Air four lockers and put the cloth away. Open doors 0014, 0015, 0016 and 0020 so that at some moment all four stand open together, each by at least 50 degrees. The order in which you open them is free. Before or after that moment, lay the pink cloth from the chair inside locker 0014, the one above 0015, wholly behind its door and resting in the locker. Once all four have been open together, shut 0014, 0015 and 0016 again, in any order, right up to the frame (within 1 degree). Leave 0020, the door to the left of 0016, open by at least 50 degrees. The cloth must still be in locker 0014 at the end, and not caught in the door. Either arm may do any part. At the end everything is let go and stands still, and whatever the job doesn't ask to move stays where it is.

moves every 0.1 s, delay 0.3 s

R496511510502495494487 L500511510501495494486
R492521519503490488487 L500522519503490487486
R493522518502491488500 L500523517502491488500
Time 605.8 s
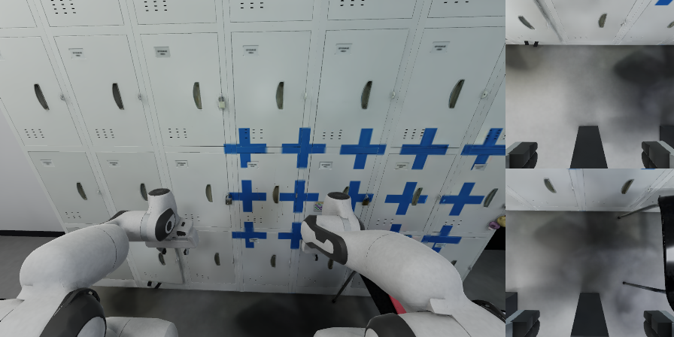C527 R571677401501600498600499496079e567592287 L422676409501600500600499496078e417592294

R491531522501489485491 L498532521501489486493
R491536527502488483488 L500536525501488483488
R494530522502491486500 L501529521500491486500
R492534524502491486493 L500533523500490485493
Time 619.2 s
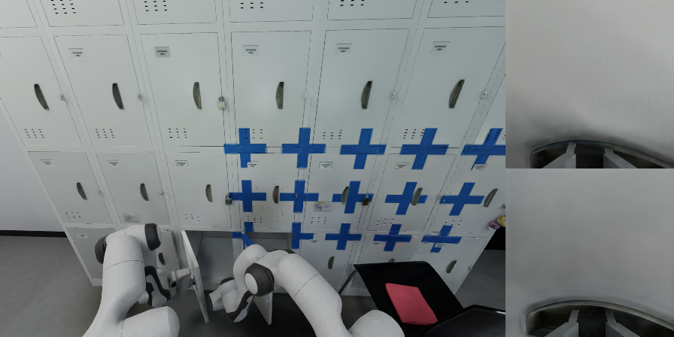C527 R507783453581526552524403511000e517670384 L418783457583529547528405511000e386653401

R495497498496501498500 L495495496496502498500
R496497498497501498500 L495495496496502498500
R497498500 L495495496497502498500
L497495497497502499500
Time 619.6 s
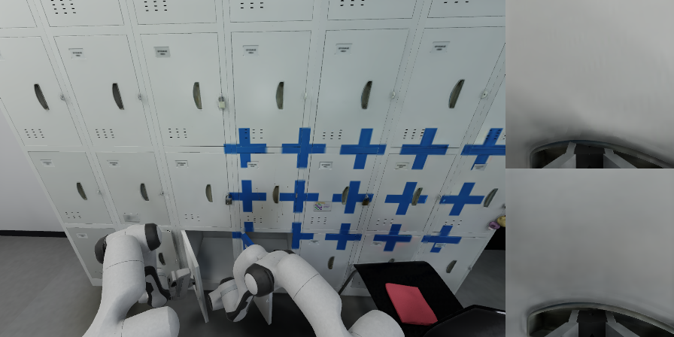C527 R507782453582526552523403512000e517670384 L418783456584529546528405511000e386653401

L499496498
R502501500 L502496500
L502496500
L502497500
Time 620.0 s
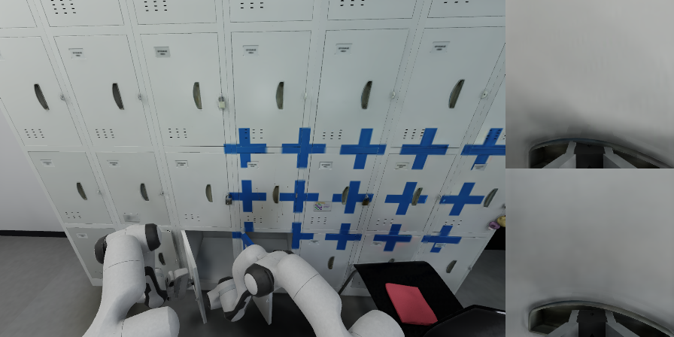C527 R505782453582525551522403514000e517671384 L416783455585529544526404513000e386653401

L500497499
L499498499
L499499498
L499499498
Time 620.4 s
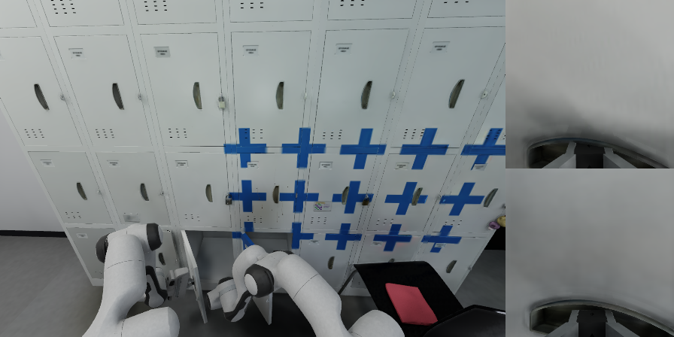C527 R506782453583525550521403514000e517671384 L417782456585529543526404514000e387653402

hold
hold
hold
hold
hold
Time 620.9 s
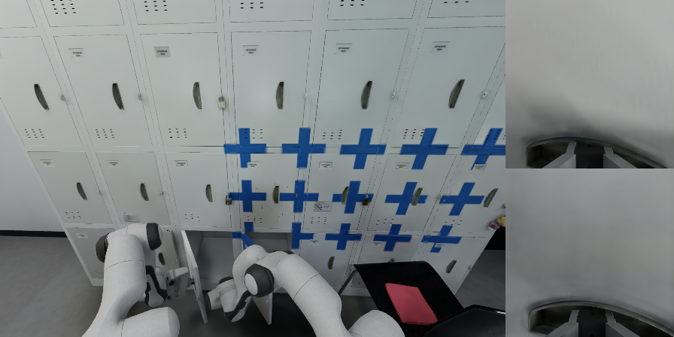C527 R506782453583525550521403514000e517671384 L416782456585530543526404514000e387652402

hold
hold
hold
hold
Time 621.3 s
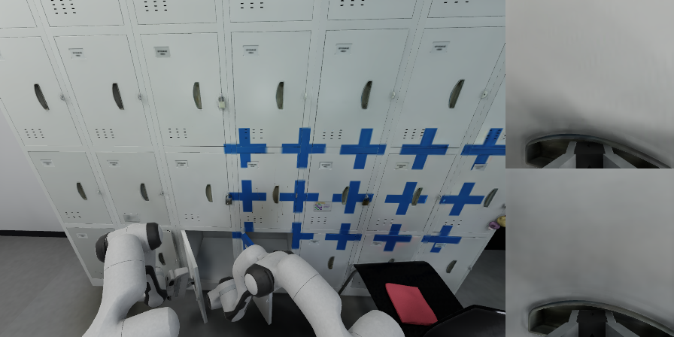C527 R506782453583525550521403514000e517671384 L416782455585530543526405514000e387652402

R486498494 L486500496
R473496487 L473498491
R462494483500499500500 L463497486
R464474477501494499500 L464476480502499498500
R471456473500489498500 L471456477503499496500
R483438475501486498500 L481437477503499495514
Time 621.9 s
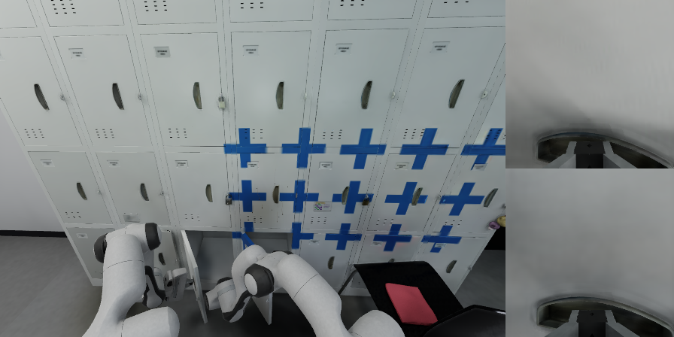C527 R502782451582527550523404514000e516670383 L412782454584531544527405515000e386651401

R493424478501485497500 L489426478503500496508
R502415485503485497500e505407484 L496420483503501497514
R507413489504486497500e510409480 L501418487502502497505
R509415492504486497500 L504419489501503497516
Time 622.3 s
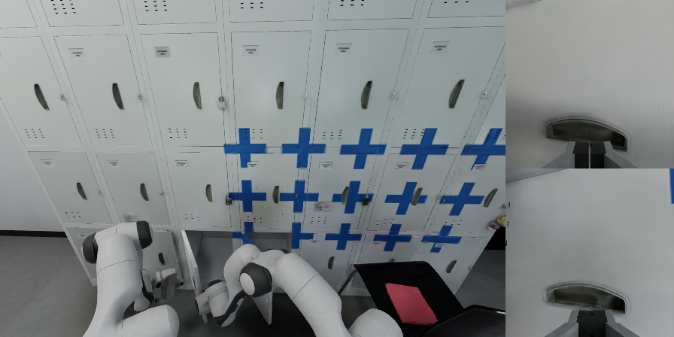C527 R491772444578527556521404516000e513662380 L402773449583527548523404514006e381644396

R510418493504486497500 L505420490501503497511
R509421494503486497500 L504421490501502497517
R509422495503486496500 L503422490501502497510
R507422495502486496500 L503423490500502497517
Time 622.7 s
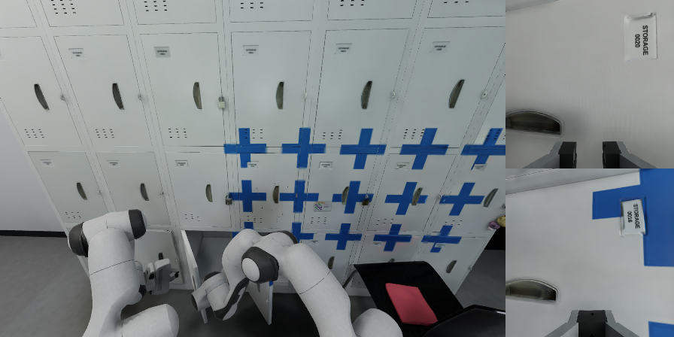C527 R490748442573523564518403515000e515639376 L401751447584523549520403511022e383626389

R506422494502486496500 L502423490500502497511
R505422494501486496500 L502423490501502496518
R505422493501486496500 L502423490501502496511
R510424498501485496500 L502423489501502497517
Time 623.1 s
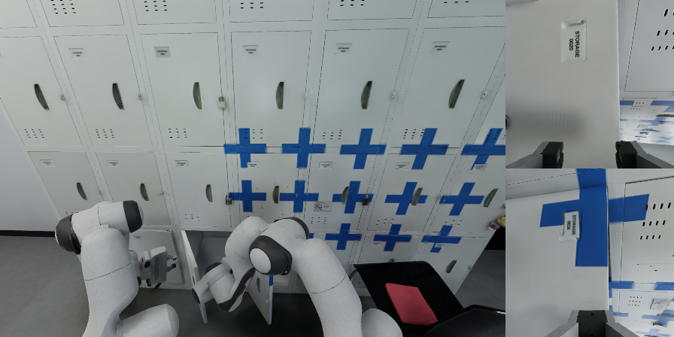C527 R491724442567518572514402512000e521621368 L401729447585521549518402510043e388610378

R515425503501483496500 L502424489501502497510
R527432513500482497500 L502424490501502497517
R537438521499481497500 L502424490501502497511
R542451525498482498500 L502446490500502498507
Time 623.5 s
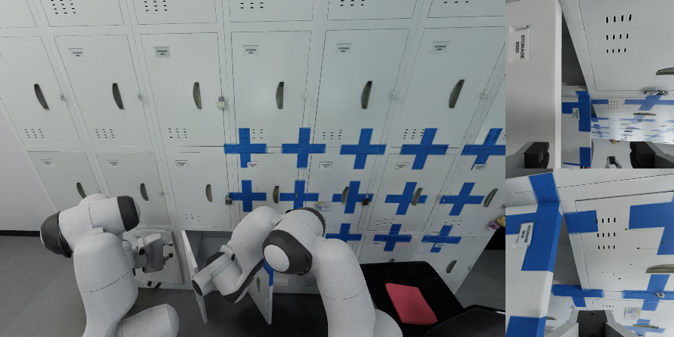C527 R491701441560514579510401510000e530605358 L401707446585517550515401508064e395598366

R542462525498484498500 L502468491
R539470522497485498500 L502487491
R526482512498489497500 L501498493
R523483512498489497500 L500502495
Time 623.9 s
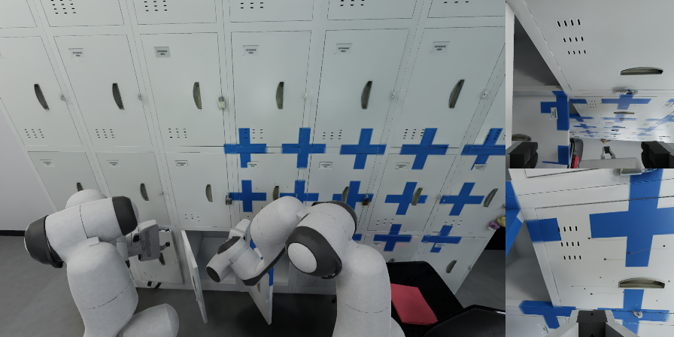C527 R500683449546513588508401511000e543594349 L402687446585514550513401506077e401591353

R523481515498488498500 L500501496
R527478520498486498500 L499499498
R524481515498490498500
R527480515498490499500
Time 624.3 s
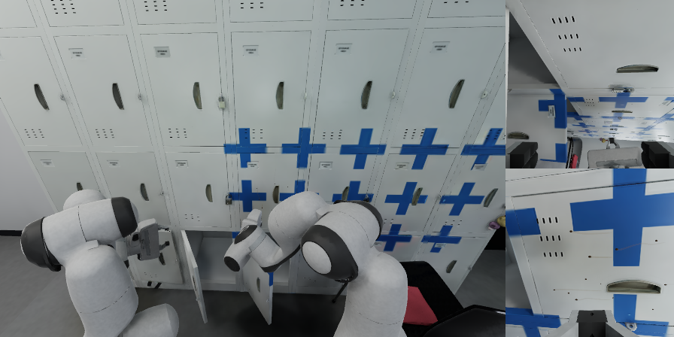C527 R508676456537514592507401513000e551590343 L402685444586514550513401507077e403589351

R525479515498489498500 L499500502
R527476519498487499500 L499500502
R522481514498490499500 L499500503
R522481519499491500500 L499500503
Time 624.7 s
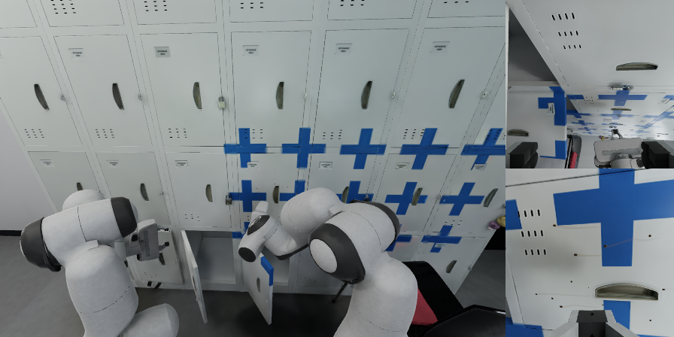C527 R515670462527515595505401514000e556588341 L402685443586514549512401507077e403589350

R519482524499490501500 L499501502
R519482529499490501500 L500501501
R516487525499492501500 L500502501
R510492526499495501500 L500502501
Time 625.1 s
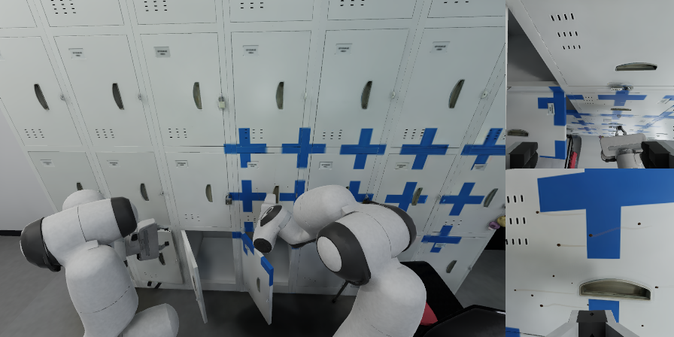C527 R523664468519516597502401516000e560587338 L402684443586514548512401507077e403589350

R503499525499496501500
R498504526499497501500
R497507526499497501500
R498508525
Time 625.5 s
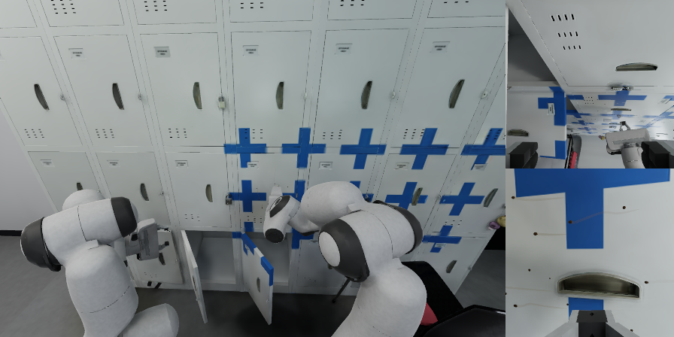C527 R528659474513517598501401516000e562587339 L402685443586514548512401507077e403590351

R499508522
R500507520
R500506518
R500505517
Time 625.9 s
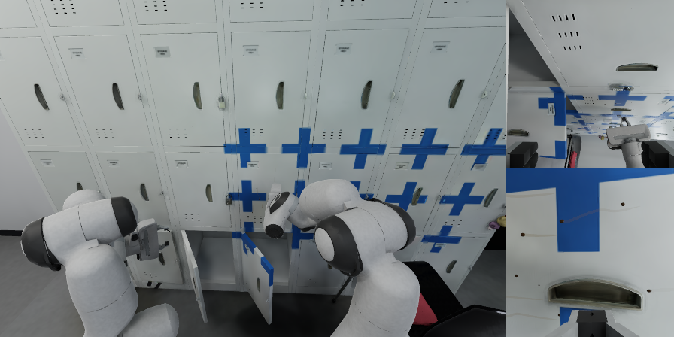C527 R528658479512516598501401516000e561588343 L402685444587514548512401507077e402590351

R500505517
R500505514
R500505511
R500506509
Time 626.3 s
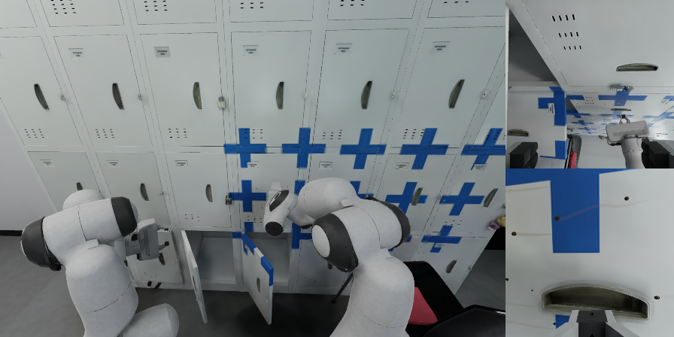C527 R528658483512517598502401516000e560589346 L402685444587514548512401507077e402590351

R500506507
R500505506
R500503504
R499501502
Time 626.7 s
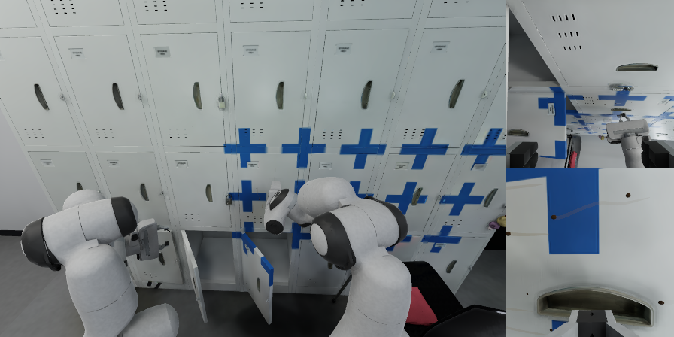C527 R528659485511517598502401517000e560590347 L402685444587514548512401507077e402590351

hold
hold
R499499499
R499499498
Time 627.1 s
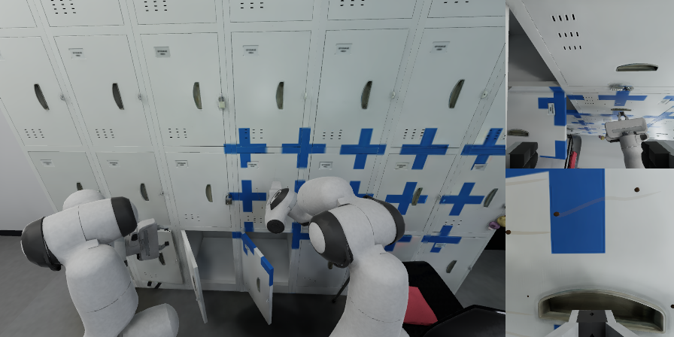C527 R528660486510518598502402518000e559590349 L402685444587514548512401507077e402590351

hold
hold
hold
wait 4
R500500504
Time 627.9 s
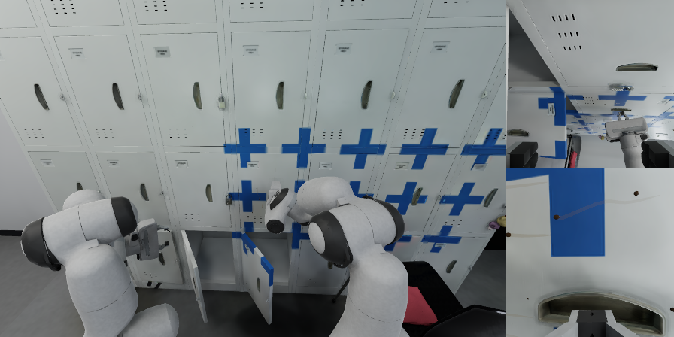C527 R528660486510518598502402517000e559590349 L402685444587514548512401507077e402590351

R498500509
R498500514
R498501517
R498504518
R498505517
R499505515
R500505512
R501504509
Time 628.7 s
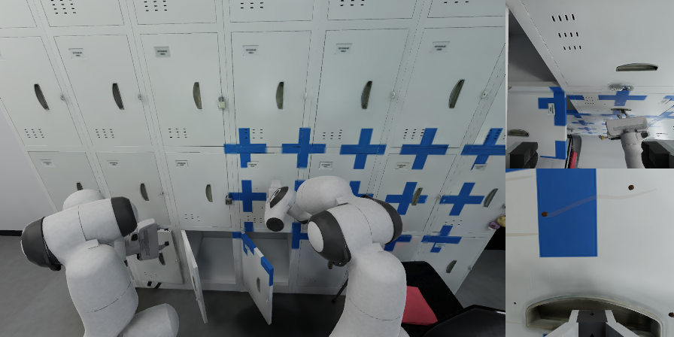C527 R528659489510517598502401516000e559591351 L402685444587514548512401507077e402590351

R504504506
R506503505
R505503505
R503503504
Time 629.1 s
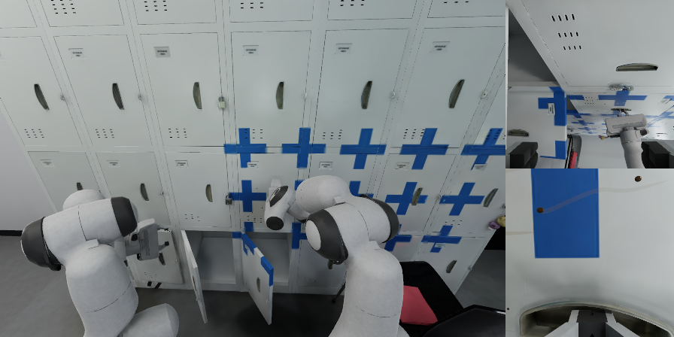C527 R528659491510517598502401517000e558592352 L402685444587514548512401507077e402590351

R502503504
R502503504
R502503504
R502503504
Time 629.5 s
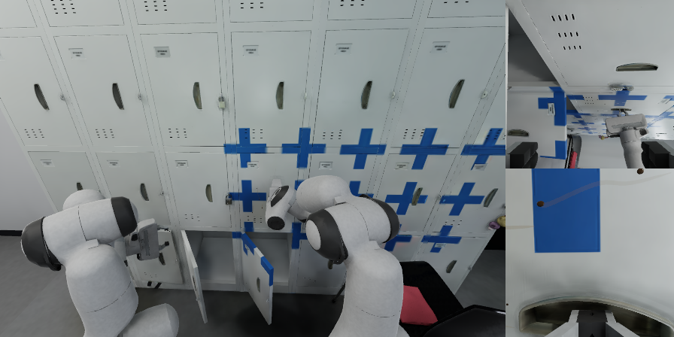C527 R529659491510517598502401517000e559592352 L402685444587514548512401507077e402590351

R502503504
R502503504
R502502504
R502502503
R502501502
R501501501
hold
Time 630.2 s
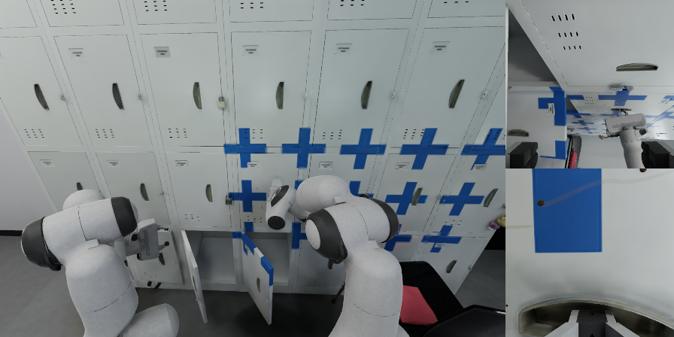C527 R529660492510517598502402517000e558592353 L402685444587514548512401507077e402590351

hold
hold
R504500500
R506500500
